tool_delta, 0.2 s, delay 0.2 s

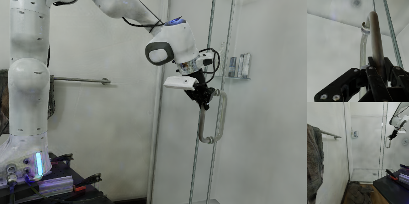R 211 106 782, 46 82 34, -61 2 79, 20. Camera 517, 1 13 99, 100 -7 0

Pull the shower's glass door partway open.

R575500449493500490480
